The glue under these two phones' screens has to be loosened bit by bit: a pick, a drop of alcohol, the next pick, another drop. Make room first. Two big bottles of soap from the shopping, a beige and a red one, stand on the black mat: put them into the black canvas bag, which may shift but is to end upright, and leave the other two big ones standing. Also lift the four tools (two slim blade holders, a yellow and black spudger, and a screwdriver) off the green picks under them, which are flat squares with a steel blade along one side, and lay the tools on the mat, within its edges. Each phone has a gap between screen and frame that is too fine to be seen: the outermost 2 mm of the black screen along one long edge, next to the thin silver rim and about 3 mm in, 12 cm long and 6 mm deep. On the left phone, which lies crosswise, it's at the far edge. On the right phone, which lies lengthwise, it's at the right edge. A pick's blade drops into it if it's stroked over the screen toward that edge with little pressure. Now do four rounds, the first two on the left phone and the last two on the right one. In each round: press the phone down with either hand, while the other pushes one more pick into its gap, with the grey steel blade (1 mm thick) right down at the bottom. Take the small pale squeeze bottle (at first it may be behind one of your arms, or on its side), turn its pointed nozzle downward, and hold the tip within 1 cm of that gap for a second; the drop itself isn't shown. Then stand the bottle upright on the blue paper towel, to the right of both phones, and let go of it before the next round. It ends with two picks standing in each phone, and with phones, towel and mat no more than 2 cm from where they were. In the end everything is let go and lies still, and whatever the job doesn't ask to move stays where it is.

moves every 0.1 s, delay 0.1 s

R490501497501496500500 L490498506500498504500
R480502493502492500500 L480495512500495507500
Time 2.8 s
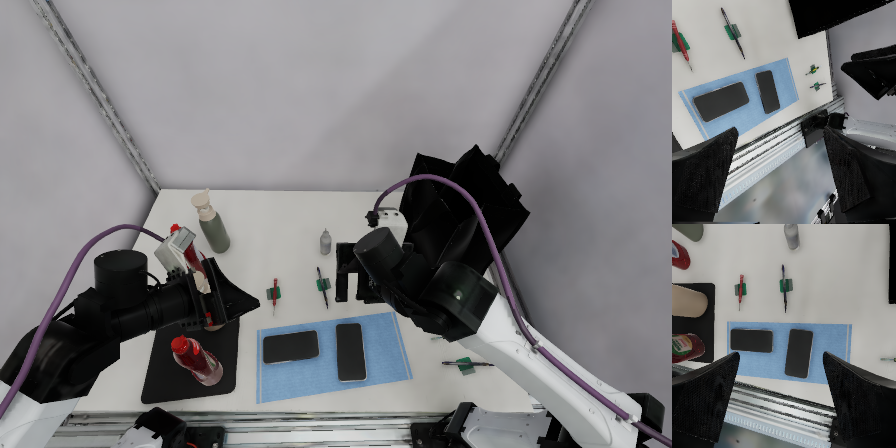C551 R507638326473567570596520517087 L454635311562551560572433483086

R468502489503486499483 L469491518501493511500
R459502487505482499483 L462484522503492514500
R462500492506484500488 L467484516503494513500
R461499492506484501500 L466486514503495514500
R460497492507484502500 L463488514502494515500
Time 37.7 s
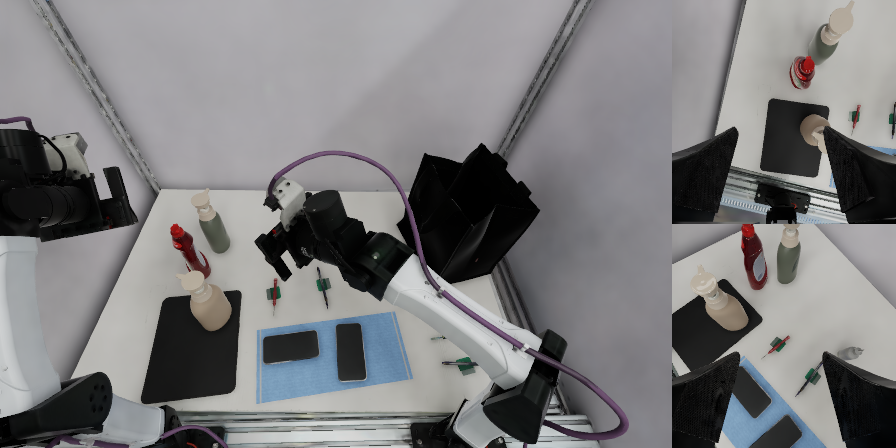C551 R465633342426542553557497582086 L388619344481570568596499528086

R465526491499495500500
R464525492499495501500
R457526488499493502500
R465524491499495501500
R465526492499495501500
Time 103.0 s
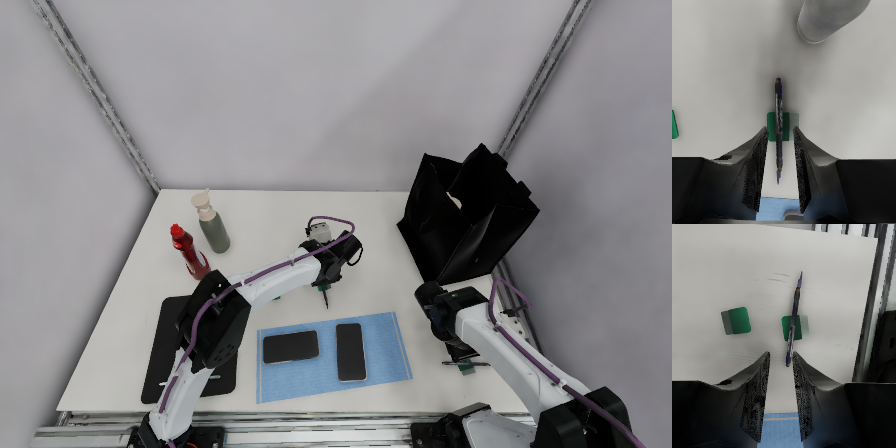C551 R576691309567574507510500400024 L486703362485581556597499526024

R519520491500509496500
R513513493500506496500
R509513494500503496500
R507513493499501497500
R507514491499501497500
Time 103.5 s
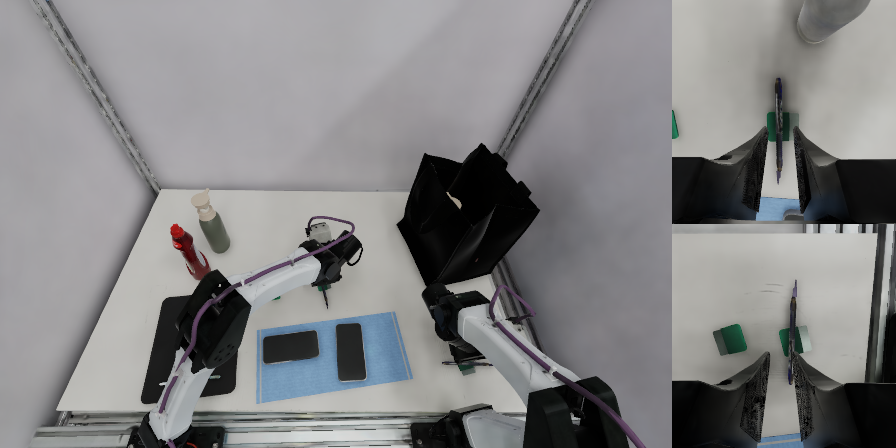C551 R580696308568573502501501400024 L486703362485581556597499526024

R507514491498501497500
R506513492498501497500
R506514492498501497500
R506513491498501497500
R506510491498501497500
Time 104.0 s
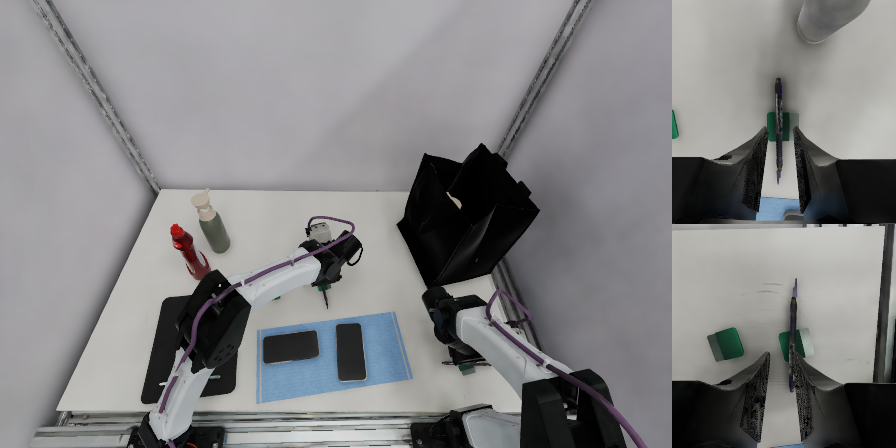C551 R580700308568573501499502400024 L486703362485581556597499526024

R506506491498500497500
R506504491498500497500
R505504490497500497500
R505504489497500496500
R504503491497500497500
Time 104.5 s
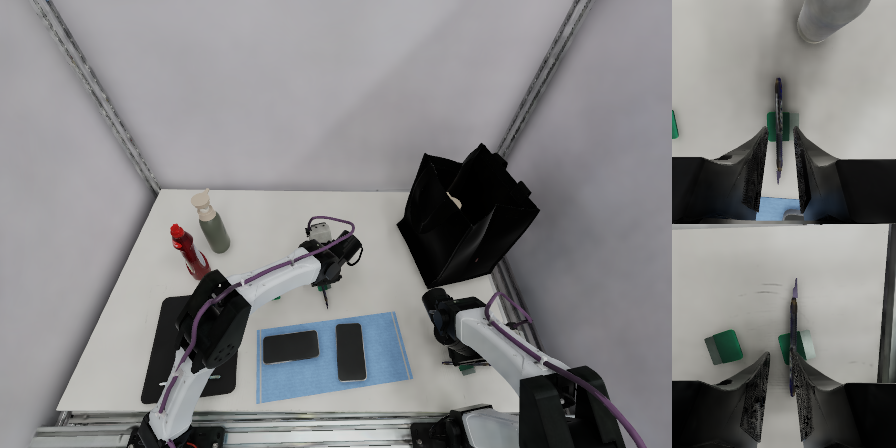C551 R581702308568573501499502400024 L486703362485582556597499526024

R503501494
R502500497
R501500498
R500500498
hold
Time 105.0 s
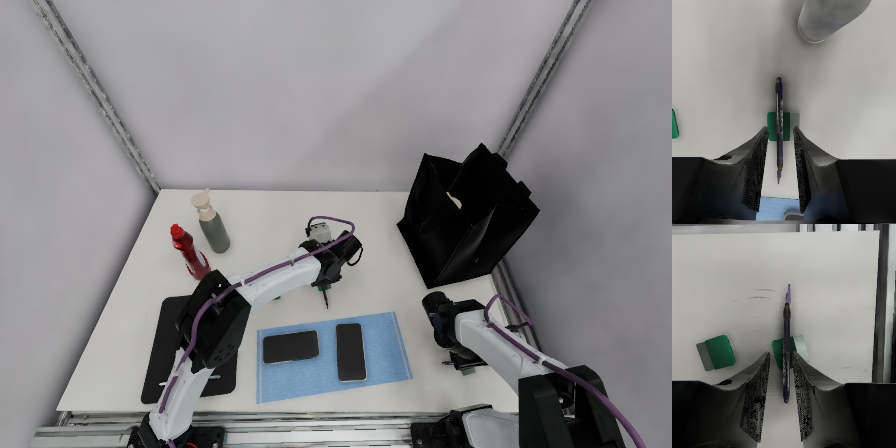C551 R582702306570571500499501400024 L486703362485582556597499526024

hold
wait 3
R500505497 L500504500
R499508496500501500500 L500507499
R499511496 L501509500
R499510500501502500500 L503508501501499499500
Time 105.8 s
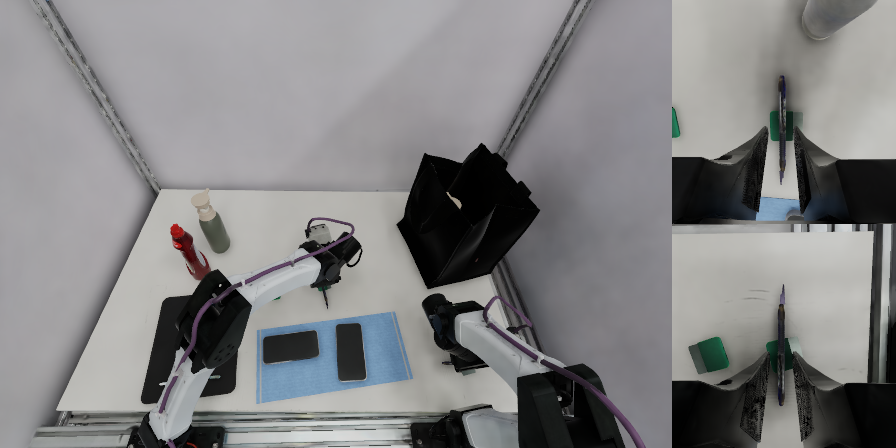C551 R583703304571571498498499400024 L485705361484582555597501526024

R498509504503501501500 L505507504
R498509506504501501500 L505509504
R498510506504501501500 L505511503
R497510507504500501500 L505510503502499498500
R497507507504500501500 L506507504502499498500
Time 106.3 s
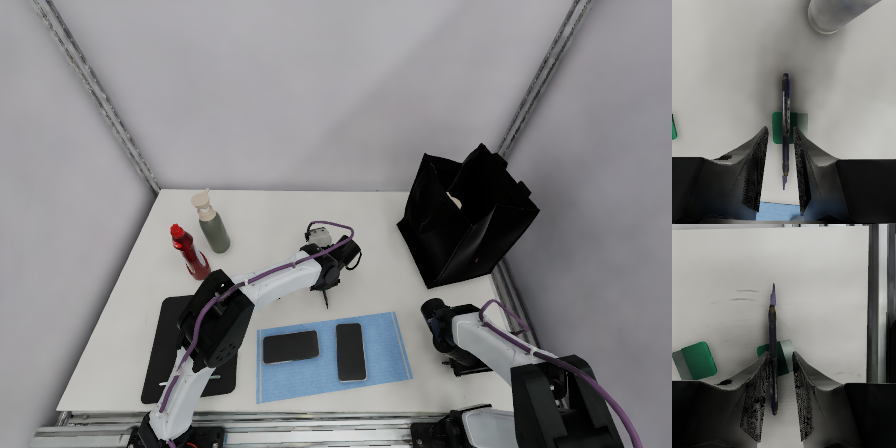C551 R583707303571570495496497400024 L485708361484582554596502526024

R497504508504500501500 L507503505502499497500
R497503507504500502500 L507502505502499497500
R497503507504500502500 L506502505502499497500
R497503507504499502500 L506502504502499497500
R497503507504499502500 L506502504502499498500
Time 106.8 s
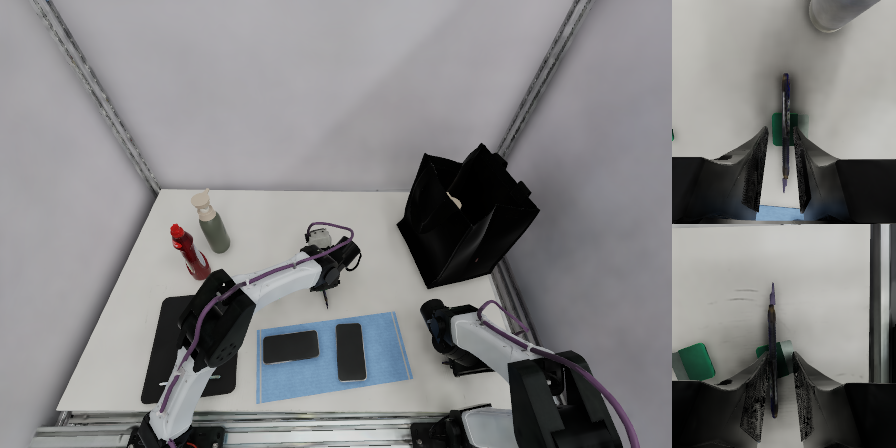C551 R583707303571570495496497400024 L485708361484582554596502526024

R497503507503499502500 L505502503
R497503506503500502500 L504502502
R497503505 L503501502
R497502505 L503501501
R497502504 L502501501
